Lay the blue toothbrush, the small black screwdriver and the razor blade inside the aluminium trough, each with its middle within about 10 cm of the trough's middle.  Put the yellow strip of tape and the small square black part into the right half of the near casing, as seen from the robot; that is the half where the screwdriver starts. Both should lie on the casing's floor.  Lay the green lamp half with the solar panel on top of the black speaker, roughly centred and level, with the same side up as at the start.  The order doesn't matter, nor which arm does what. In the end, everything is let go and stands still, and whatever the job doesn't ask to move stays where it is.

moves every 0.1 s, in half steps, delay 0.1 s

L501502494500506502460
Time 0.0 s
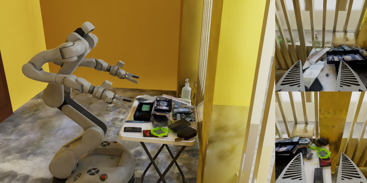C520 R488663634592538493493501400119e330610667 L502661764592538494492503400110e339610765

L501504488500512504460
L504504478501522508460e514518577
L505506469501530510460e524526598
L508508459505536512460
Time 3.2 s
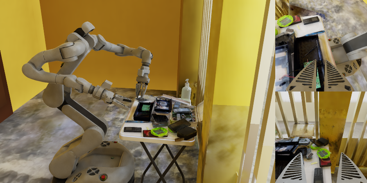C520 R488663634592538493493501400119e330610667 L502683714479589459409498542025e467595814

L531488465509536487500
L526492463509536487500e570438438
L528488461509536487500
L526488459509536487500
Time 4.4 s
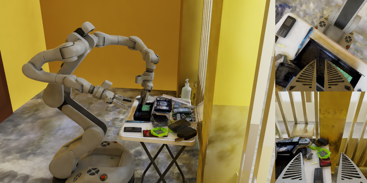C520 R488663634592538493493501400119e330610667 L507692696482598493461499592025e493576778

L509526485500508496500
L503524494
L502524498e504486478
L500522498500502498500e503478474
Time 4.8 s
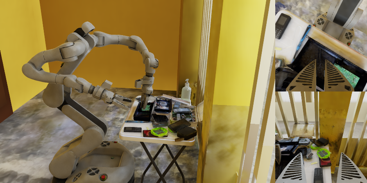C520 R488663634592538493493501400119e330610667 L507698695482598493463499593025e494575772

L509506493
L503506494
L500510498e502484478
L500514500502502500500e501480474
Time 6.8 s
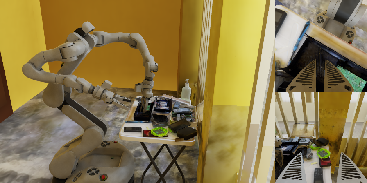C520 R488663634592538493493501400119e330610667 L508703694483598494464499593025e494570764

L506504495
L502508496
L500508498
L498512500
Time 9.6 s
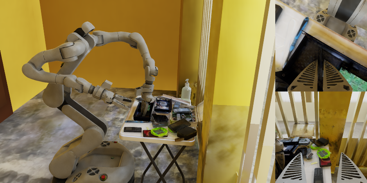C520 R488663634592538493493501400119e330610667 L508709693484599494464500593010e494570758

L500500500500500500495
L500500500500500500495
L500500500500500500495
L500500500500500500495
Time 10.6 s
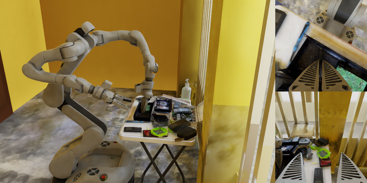C520 R488663634592538493493501400119e330610667 L508701693484598494465500594006e494565760

L500494500
hold
hold
hold
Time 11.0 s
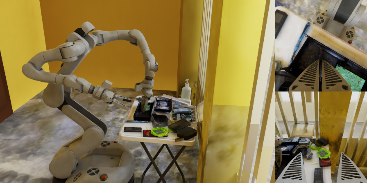C520 R488663634592538493493501400119e330610667 L508700693484598494465500593006e494563761

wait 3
L500482500
L500464500
L508436503500496500500
L513416509500492500500
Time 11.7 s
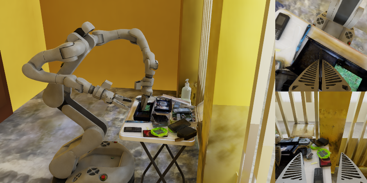C520 R488663634592538493493501400119e330610667 L508691694483598494463499593006e493559764

L528424519500482498500
L539440530500474498500
L553466543500462498500
L561486548500454498500e489478533
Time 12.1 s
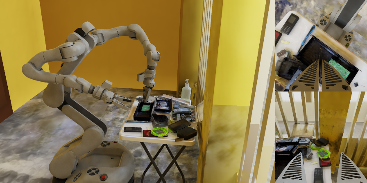C520 R488663634592538493493501400119e330610667 L516681700485598490444500583006e491552770

L566498556500450500500e491486531
L574496557500448498500
L575500561500446498500
L571502563502446498500
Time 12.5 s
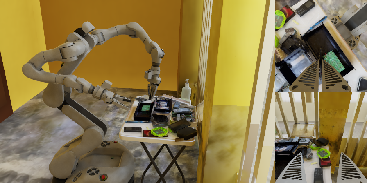C520 R488663634592538493493501400119e330610667 L527681709489598486421500561006e489551776

L573502563502446498500
L573502563502446498500
L571502563500446500500
L569502561500446500500
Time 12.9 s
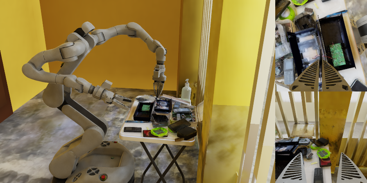C520 R488663634592538493493501400119e330610667 L542681722496598483403500523006e488552782

L571504561500446500500
L571504561500448498500
L569506563502448498500e503528512
L567506563502446500500e507530505
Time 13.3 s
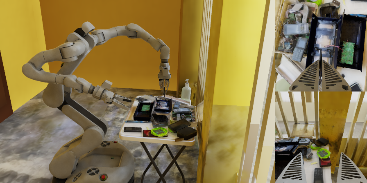C520 R488663634592538493493501400119e330610667 L555679731502598482400501491006e488555783

L563512568502444502500
L563510566502446502500
L565508562502448500500
L565508562502448500500
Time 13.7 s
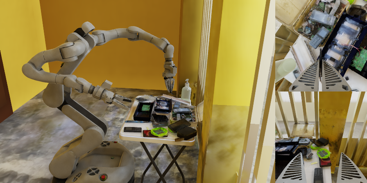C520 R488663634592538493493501400119e330610667 L568680744508598484411500454006e490560781

L558510556502452500500
L553514551500456500500
L540536538500466500500
L527556529502476502500
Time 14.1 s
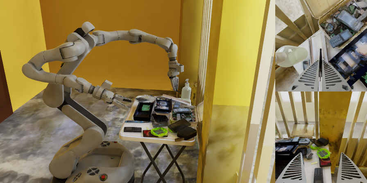C520 R488663634592538493493501400119e330610667 L580684755513598487431500428006e493568770

L512580515502488502500
L506596503
L500582500
L496562498e498550462
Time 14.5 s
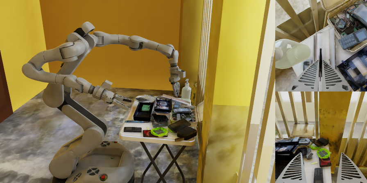C520 R488663634592538493493501400119e330610667 L581697756513598488434500425006e495577761

L498540500
L500526502
L502514500500500500515
L502506500500500500515
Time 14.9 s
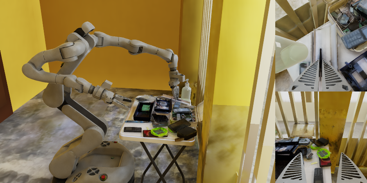C520 R488663634592538493493501400119e330610667 L581703756513598488434500425015e494582756

L502504502502500500510e501500506
Le501498508
L499504506
L499504508
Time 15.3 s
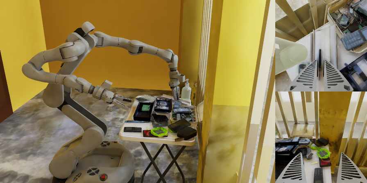C520 R488663634592538493493501400119e330610667 L581703756514598488434500425020e494582756

hold
hold
hold
hold
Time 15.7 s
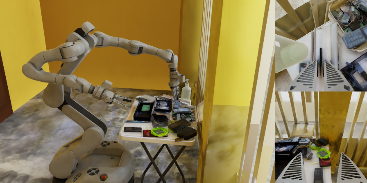C520 R488663634592538493493501400119e330610667 L581703756513598489434501425020e494583756

hold
L500482500
L500464500
L498434498
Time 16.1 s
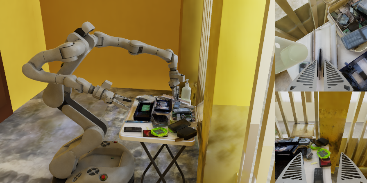C520 R488663634592538493493501400119e330610667 L581699755513599489433500425020e494578761

L498414496e498424597
L488408483500498498507e490430581
L479422468500496498507
L465446435498496498500
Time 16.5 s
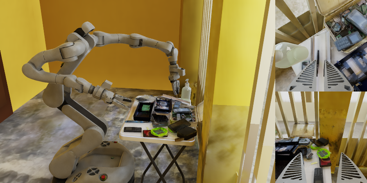C520 R488663634592538493493501400119e330610667 L579685750514598488434501425025e494570772

L457468414498494498500
L442494403
L433508400500496502500
L431514393500496500500
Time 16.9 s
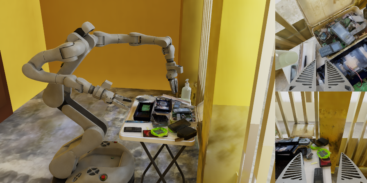C520 R488663634592538493493501400119e330610667 L571680730517598486437500422026e493569777

L436508388500496498500
L433506378500496500500
L428508371500496500500e508510459
L434506366500496498500e507494451
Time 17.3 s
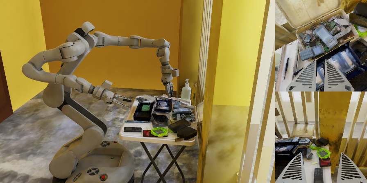C520 R488663634592538493493501400119e330610667 L557682705518597487441500420026e494574772

L449492375499496494500
L451492378497496494500
L445498379498496496500
L441502379498496498500e501488430
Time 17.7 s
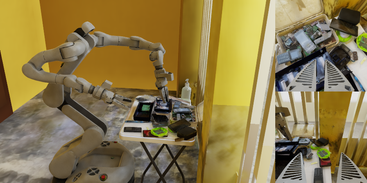C520 R488663634592538493493501400119e330610667 L549680684522597486444501417026e494573762

L441502379498498498500e496482420
L451492378497498494500
L450500383498496496500
L454526404
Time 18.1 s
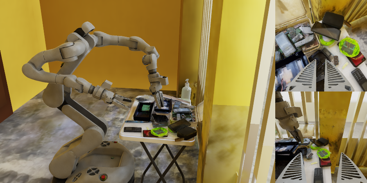C520 R488663634592538493493501400119e330610667 L537682658524596486446501416026e493574746

L466542421498498496500
L475564450e482514442
L479578470e481514450
L498550482
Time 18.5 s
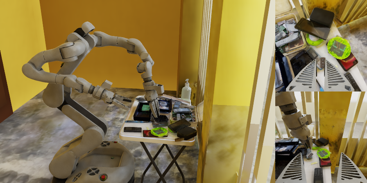C520 R488663634592538493493501400119e330610667 L533694650525596485447501415026e490576736

L499538492
L498524500
L498510502e495496490
Le497490492
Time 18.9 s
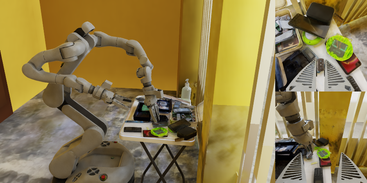C520 R488663634592538493493501400119e330610667 L532699649525596485447501415026e489578732

L504496498
hold
hold
hold
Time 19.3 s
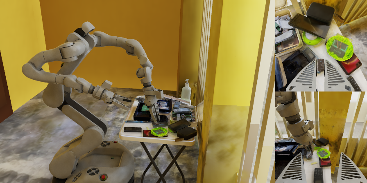C520 R488663634592538493493501400119e330610667 L533699649525596485447501415026e488577732

L498506500
L496514502
L496518500
L498518500e493492487
L498512500e492486485
